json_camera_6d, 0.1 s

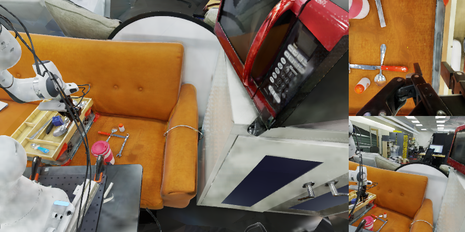R -557 20 1021, 5 73 68, -99 -4 12, 33. Camera 1092, 0 -61 -80
{"arm": {"position": [-0.557, 0.020, 1.021], "rotation": [-0.118, 0.678, -0.726, -0.992, -0.045, 0.119], "gripper": 0.033}}

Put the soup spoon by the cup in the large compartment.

{"arm": {"position": [-0.502, 0.080, 1.031], "rotation": [-0.021, 0.551, -0.834, -0.995, 0.070, 0.071], "gripper": 0.036}}
